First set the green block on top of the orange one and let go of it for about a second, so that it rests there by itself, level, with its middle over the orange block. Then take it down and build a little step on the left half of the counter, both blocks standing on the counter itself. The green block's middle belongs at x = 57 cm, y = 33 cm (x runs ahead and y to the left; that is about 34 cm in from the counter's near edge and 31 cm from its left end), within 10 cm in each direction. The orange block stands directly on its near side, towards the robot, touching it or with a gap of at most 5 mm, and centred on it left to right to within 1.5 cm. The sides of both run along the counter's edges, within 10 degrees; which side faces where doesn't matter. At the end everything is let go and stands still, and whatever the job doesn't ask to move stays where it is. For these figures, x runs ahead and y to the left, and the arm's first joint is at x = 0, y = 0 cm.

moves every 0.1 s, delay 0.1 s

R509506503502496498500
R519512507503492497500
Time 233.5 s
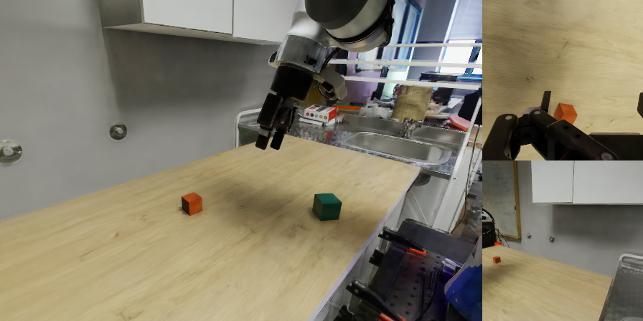C521 R514547377470594484457472414088e626439328

R534522512506486494500
R546530516508481492500
R554534518509478491500
R556534518509477491500
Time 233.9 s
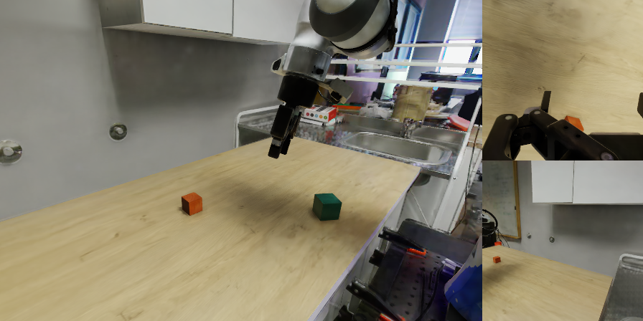C521 R524554381478597487469481407088e626439328

R556534518509477491500
R556533518509476491500
R555533518510476492500
R553533519510476493500
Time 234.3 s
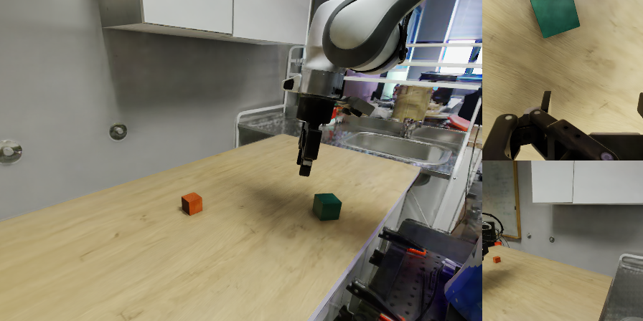C521 R541565386492599491490490401088e626439328

R547529517510479494500
R541526515509481495500
R527516510506487497500
R514508506504492499500
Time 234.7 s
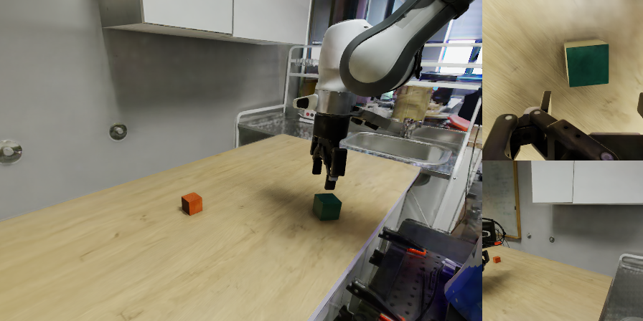C521 R554573390501600498509498400088e626439328

R506503504502495501500
R502500504502497502500
R502500504502498502500
R502500504502498501500
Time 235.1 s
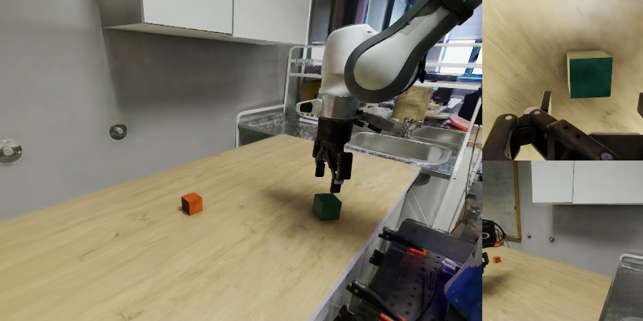C521 R555574390501600499511499401088e626439328

R503500503
R502500502
hold
hold
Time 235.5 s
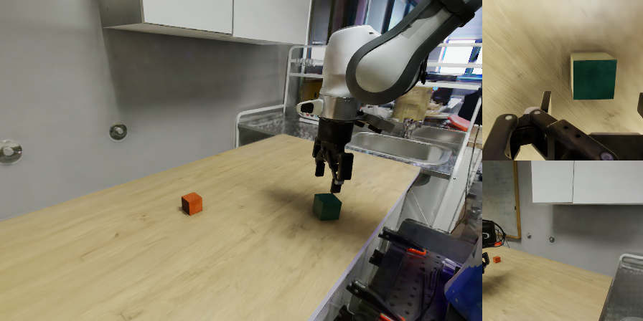C521 R555574391501600500512500401088e626439328

hold
hold
hold
hold
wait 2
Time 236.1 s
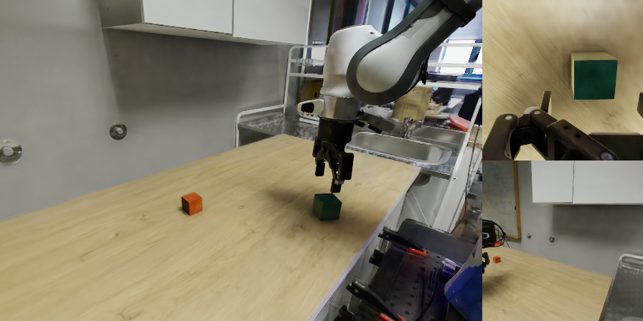C521 R555574391500600500513500401088e627439328

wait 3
R503508499500499500500
R505516498500498500500
R505528498500497500500
R504537499499496500500
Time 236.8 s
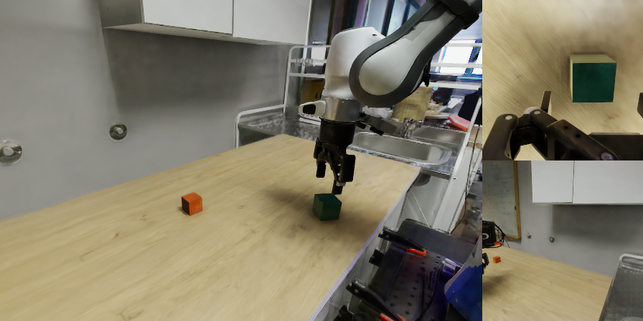C521 R556576390499600501514501401088e626439329

R502537500499497499500
R500534502
R498528503
R497524503
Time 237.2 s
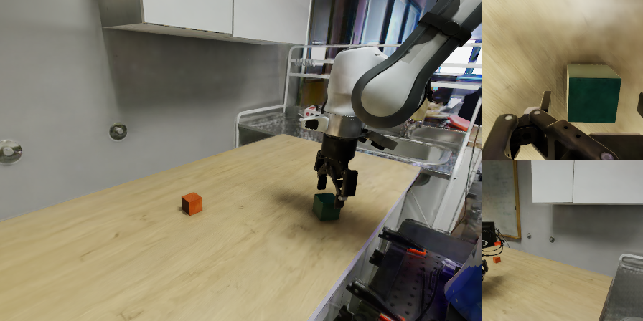C521 R557585389499600500516501401088e621438333

R497517503499499499460
R497512503500500499460
R497508503500500500460
R496505503500500500460
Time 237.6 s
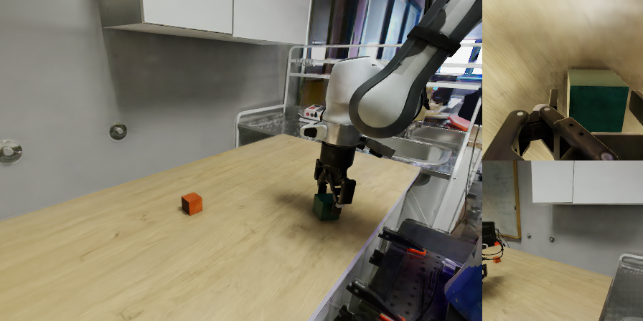C521 R557588390500600500517501401065e617438336

R497505502499500500460
R497505502499500499460
R498505502499500499460
R497505501499500499460
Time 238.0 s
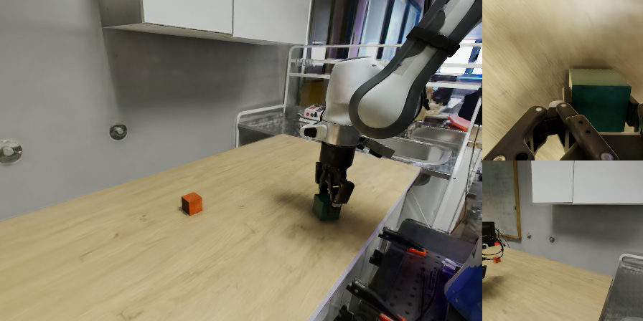C521 R557588390499600501517501401051e617438336

R497505501499500499460
R498505501
R498505500
R499505499
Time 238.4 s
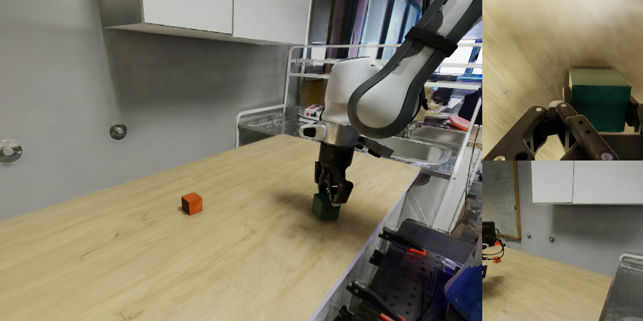C521 R557588390499600501517501401051e616438336

R499505499
R499494499
R499483499
R489465499499503499490
R479447499499506500490
R458444499500509501490
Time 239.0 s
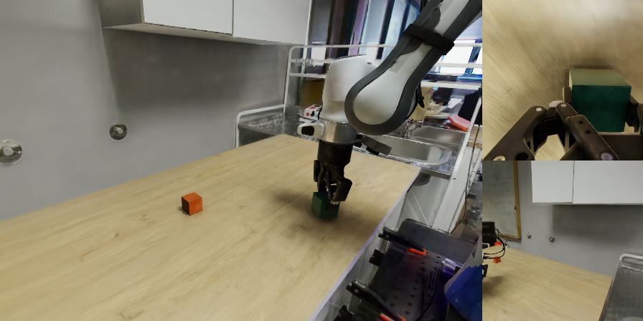C521 R555584392501600500516500401051e617438335

R443448496500511501490
R433461494500512500490
R429474494499513499490
R427483497499513498490
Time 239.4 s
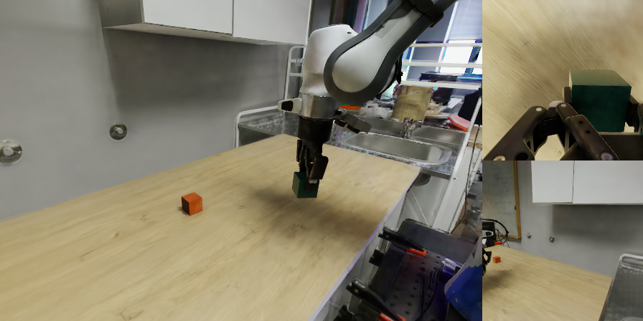C521 R537572392498600502507502400051e615439335

R426489499498513497490
R424491500498513497490
R423491500497513498490
R422489500497513498490
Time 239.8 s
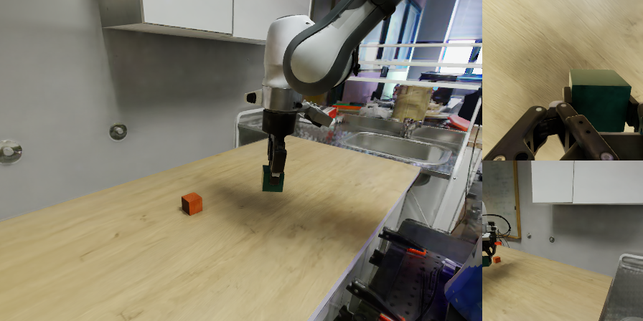C521 R516570394498600502496502400051e603440341

R422488499498513498490
R422487499498513498490
R422486499498513498490
R423486499498513498490
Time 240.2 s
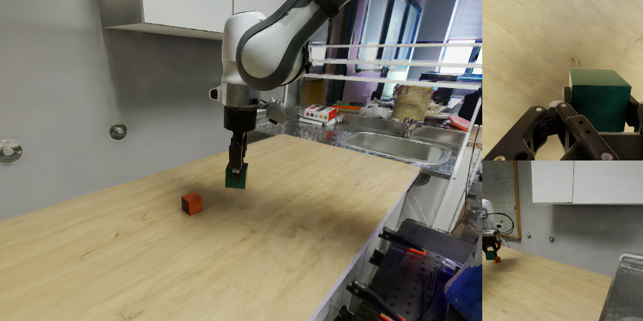C521 R494569395498600501485501401051e588445347

R423485500498513497490
R433486500499511497490
R443486500499510498490
R463488500499507498490
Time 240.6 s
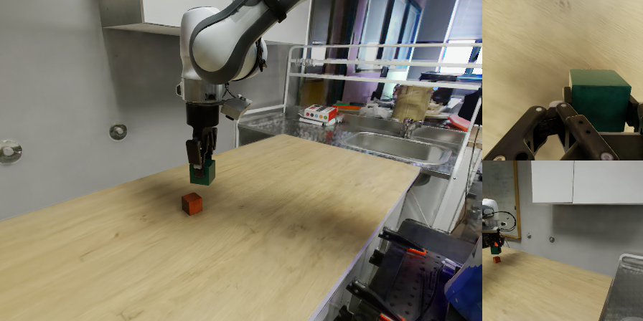C521 R474567396498600501476500403051e576452351

R480488499499505498490
R492487498499504498490
R498486496499503498490
R500485495500503498490
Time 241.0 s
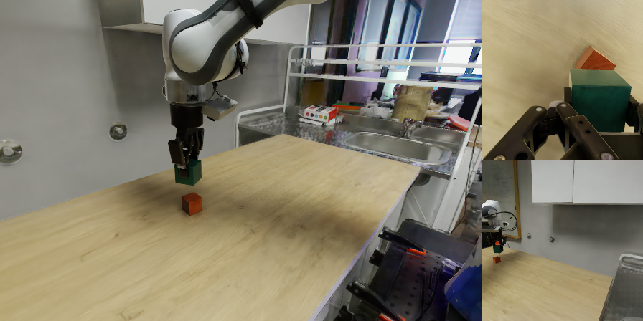C521 R469568397498600500474500403051e571456353

R501485495500503498490
R501486495
R503490496
R504494498
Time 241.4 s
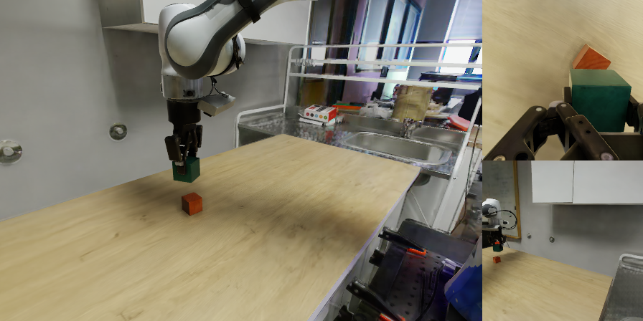C521 R468565396500600500472500404051e571456353

R505496500
R504498500
R504500500
R503501500
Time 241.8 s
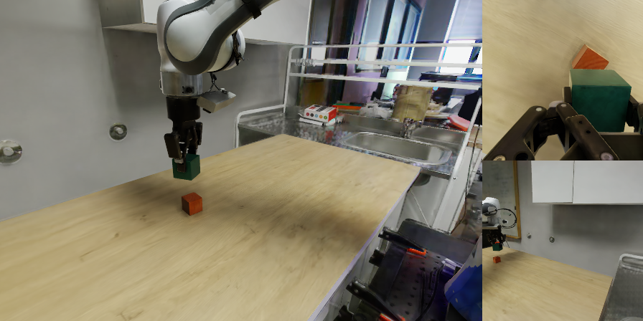C521 R468564396500600500472500404051e572455352

R503502499
R503502499
R502501500
hold
hold
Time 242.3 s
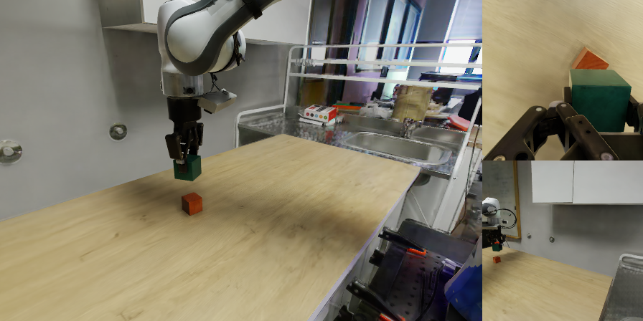C521 R469565395501600500472500404051e572455352

hold
hold
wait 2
R501509497
R503517494
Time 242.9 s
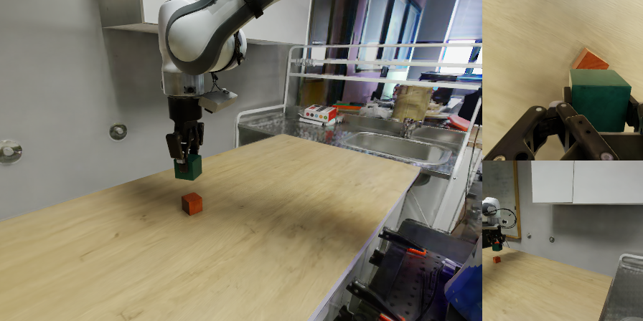C521 R469565395501600500472500404051e572455352

R504524493
R503525494
R501523495
R499520497
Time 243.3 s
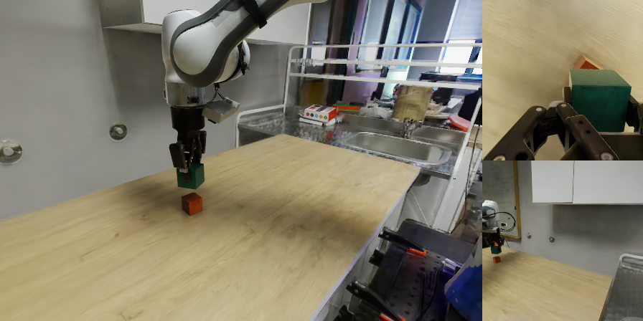C521 R471571393501600500472500404051e572455352

R497515499
R495513500
R494513501
R494514501
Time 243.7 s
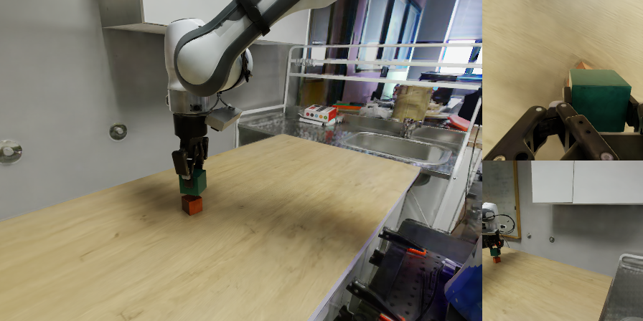C521 R472573392501600500472500404051e572455352

R494515501
R494516501
R493514502
R493511502
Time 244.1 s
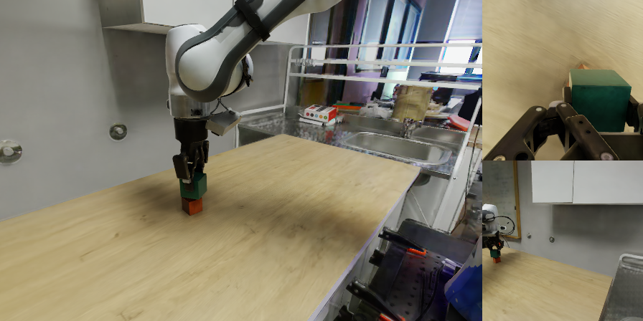C521 R473576392500600500472500404051e571455353

R493509502
R493507502
R493506502
R493506502500501500537
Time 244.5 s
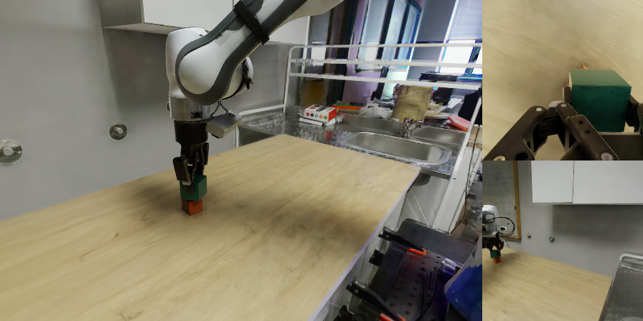C521 R472577392500600500472500404051e571456353

R494505502500501500537
R494504502500500500537
R494502502500500500530
R495501501500500500521
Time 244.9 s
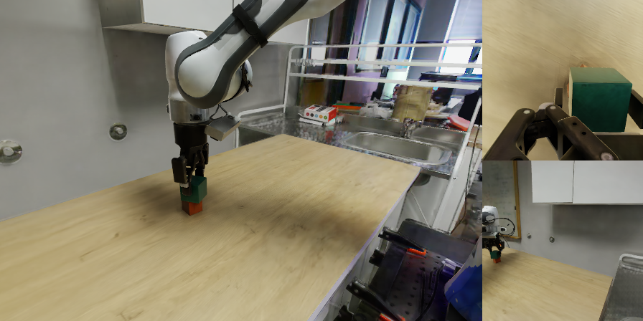C521 R472578392500600500472500404076e570457353

R497500501500500500511
hold
hold
R502499501
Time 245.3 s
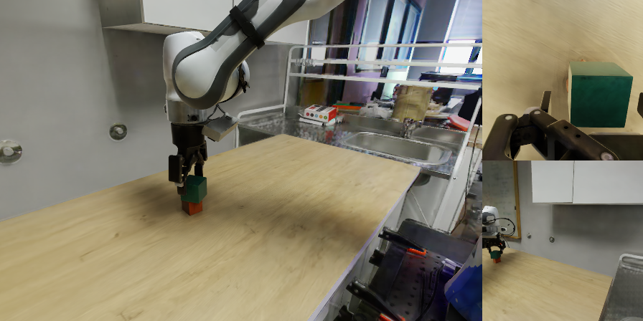C521 R470578393500600500472500404088e569457353

R502499500
R502500499
R502500499
R502499499
R502499499
R502499499
R502500499
R502499499
R502499499
R502499499
R502499499
R501499499
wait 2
R500499499500500500460
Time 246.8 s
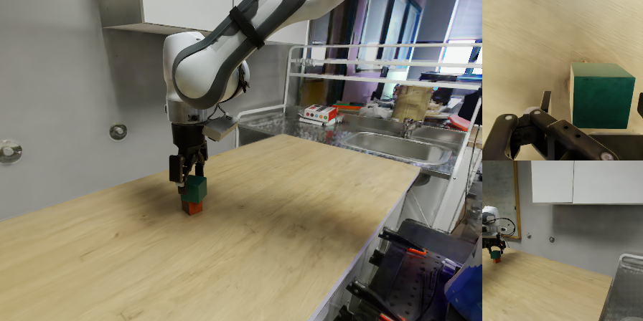C521 R471578393500600500472500404088e569457353

R500499499500500500460
R500499499500500500460
R500499499500500500460
R500499500500500500460
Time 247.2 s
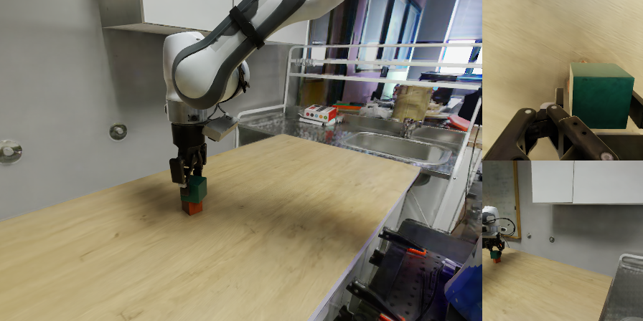C521 R471578393500600500472500404055e569457353

R501499500500500500460
R501500500500500500460
R500500500500500500460
R500499500500500500460
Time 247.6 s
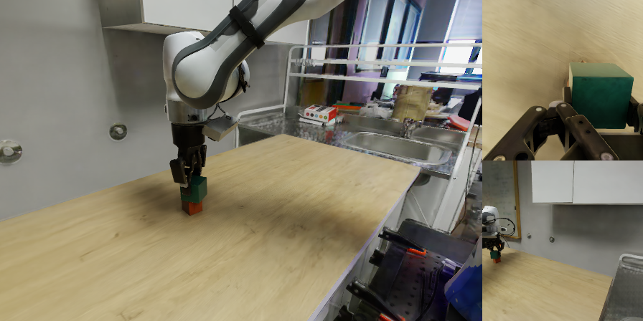C521 R471578392500600500472500404051e569457353

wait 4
R498489496500502500490
R495479492500504500490
R485480476500512500490
R475484462501519500490
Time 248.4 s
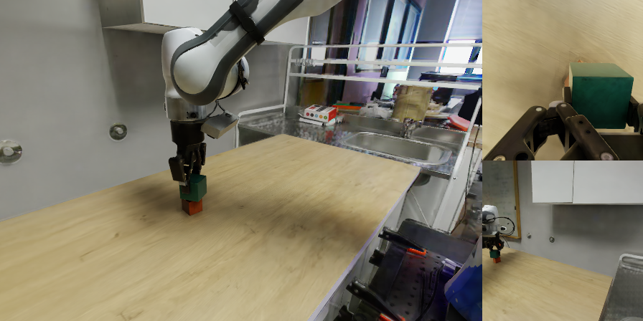C521 R470575390500600499468500405051e569457351

R468498451501524500490
R465510447501526500490
R466526453500527500490
R468538461500527500490
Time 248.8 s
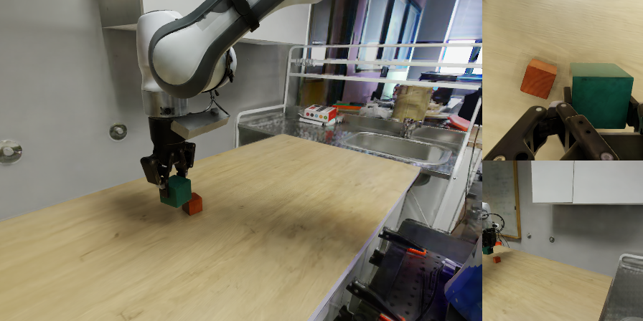C521 R461573373500600500446500416051e567457347

R474542479500520500490
R479540493501512501490
R483534503501507502490
R486529506501504502490
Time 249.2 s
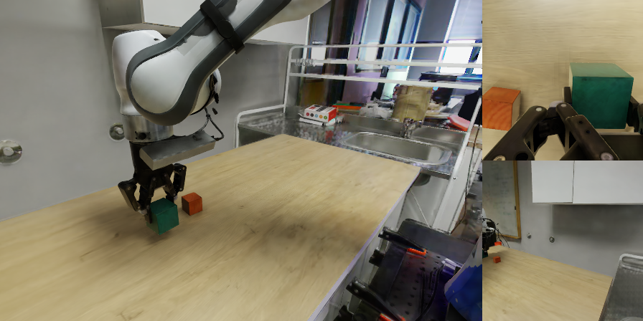C521 R458583366502600500434501425051e561462344

R487520506501502502490
R488513504
R488509502500502503490
R489507502500502503490
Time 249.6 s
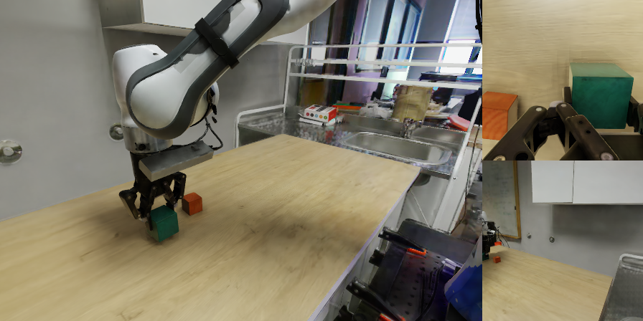C521 R457586367502600500434501425051e559464345

R489508502
R490508502
R492508502
R494506502
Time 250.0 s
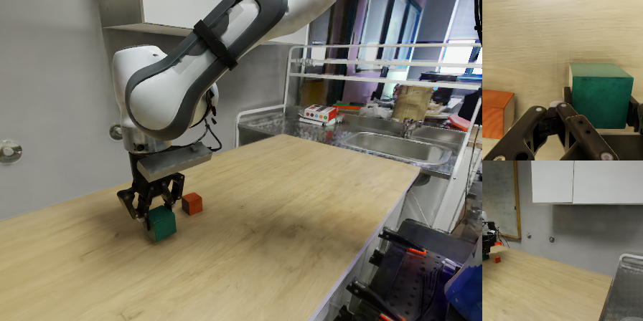C521 R456587368500600500433500426051e558464345

R496504501
R498501501
hold
hold
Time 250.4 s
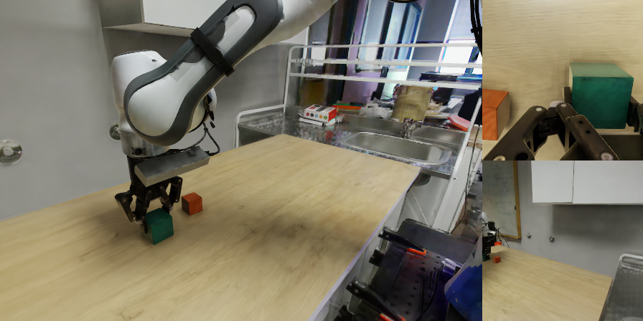C521 R454588368500600500432500426051e557466345

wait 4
R501499499
R501499499
R501499499
R501499499500499500518
R501499499500499500518
R501499499500499499518
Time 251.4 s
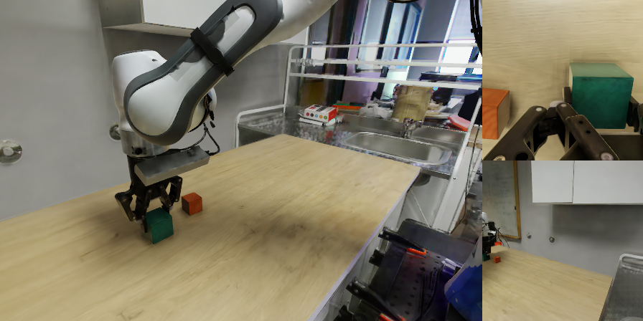C521 R454588368500600500432500427056e557466345

R502499500500499499512
R502499500
R502499501
R502499501
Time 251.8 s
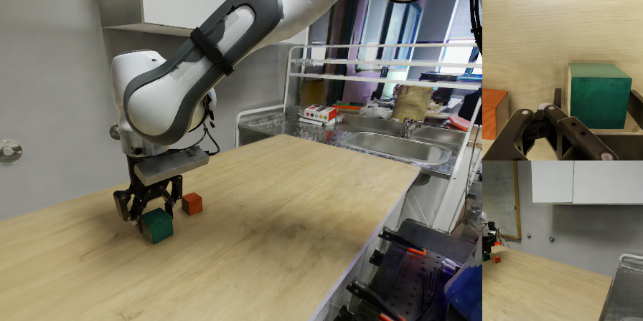C521 R454588368500600500432500426069e557466345

R502499500
R502499500
R502499500
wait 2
R501490501501500500519
R501481501501500500519
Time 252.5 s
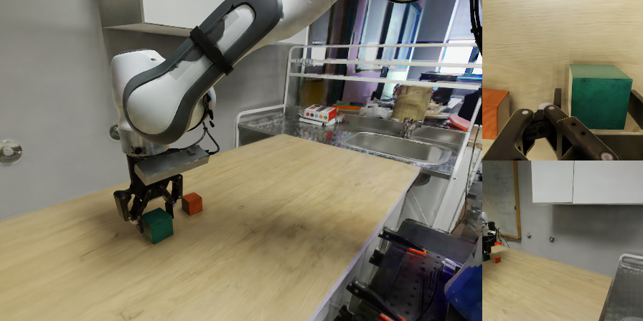C521 R455588368501600500433500426071e558465345

R506466509501501500517
R511455516500502500507
R521461532500504500500
R530472544500506501500
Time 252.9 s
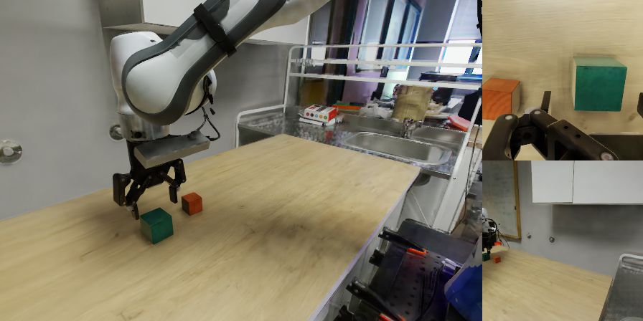C521 R456577372501600500432500427088e561462346

R537489551500507501500
R542502551500507500500
R537507541499506500500
R529508531499506501500
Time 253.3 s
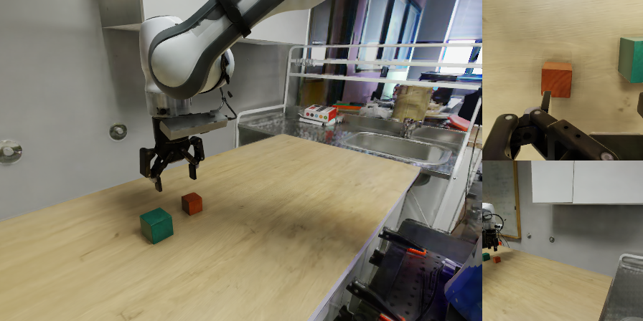C521 R467574389503600501427502431088e567458349

R517505515499504503500
R508503504499502503500
R502502497500501504500
R500501495500501504500
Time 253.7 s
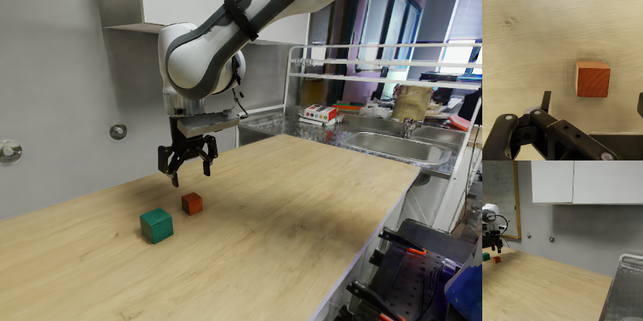C521 R471575394504600500426503433088e568457351

R500501495500501504500
R500501495500501504500
R501501496500501503500
R501501498
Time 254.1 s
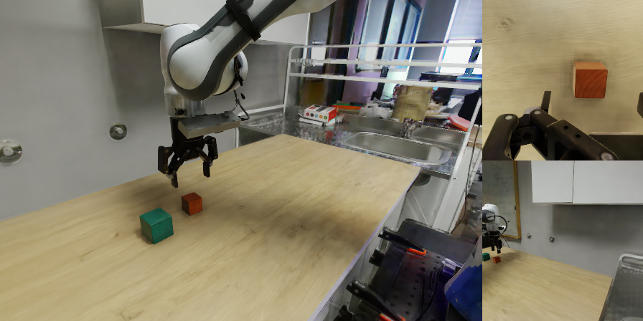C521 R471575392501600500425501434088e569456351

hold
hold
hold
hold
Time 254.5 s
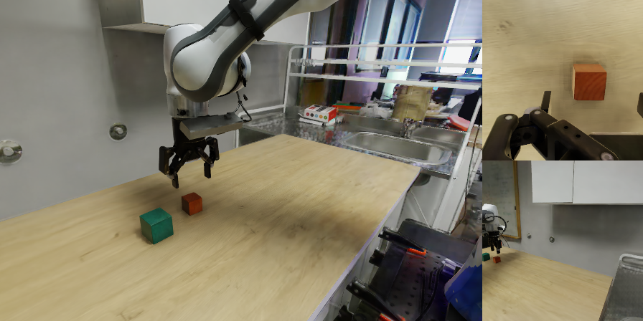C521 R471575392500600500425500434088e570456350

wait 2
R498509501
R496517501
R495529502
R493539503
R492539503
